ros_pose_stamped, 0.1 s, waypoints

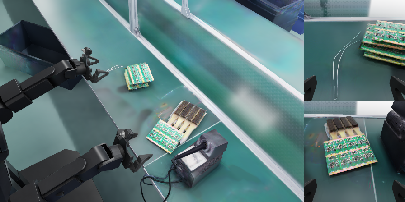R 383 -227 76, 93 1 -37, 1 -100 0, 99. L 437 235 79, 93 2 -38, 1 -100 -2, 99. Camera 164 -636 863, 35 55 -76, 85 -53 0
right_pose: {position: {x: 0.3831, y: -0.2269, z: 0.0764}, orientation: {x: -0.828, y: -0.004, z: -0.561, w: 0.002}}
right_gripper: {position: 0.0993}
left_pose: {position: {x: 0.4374, y: 0.2351, z: 0.0788}, orientation: {x: -0.830, y: -0.002, z: -0.557, w: 0.011}}
left_gripper: {position: 0.0991}

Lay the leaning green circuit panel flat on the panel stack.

right_pose: {position: {x: 0.3508, y: -0.2386, z: 0.0838}, orientation: {x: -0.825, y: -0.005, z: -0.565, w: -0.003}}
left_pose: {position: {x: 0.4349, y: 0.2289, z: 0.0913}, orientation: {x: -0.825, y: -0.003, z: -0.565, w: 0.010}}
